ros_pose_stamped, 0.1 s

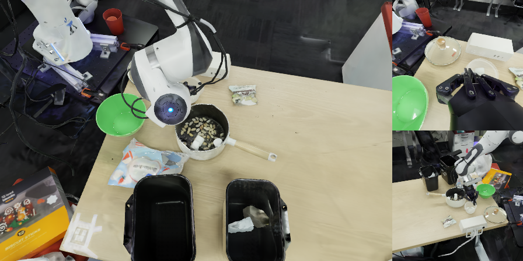R 444 -14 65, -34 61 -72, 87 49 0, 9. Camera 728 -449 765, -20 41 -89, 90 43 0
pose: {position: {x: 0.4443, y: -0.0137, z: 0.0652}, orientation: {x: -0.470, y: -0.800, z: -0.190, w: 0.322}}
gripper: {position: 0.0085}

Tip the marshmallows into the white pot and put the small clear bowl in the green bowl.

pose: {position: {x: 0.4447, y: -0.0141, z: 0.0836}, orientation: {x: -0.470, y: -0.800, z: -0.189, w: 0.323}}
gripper: {position: 0.0000}
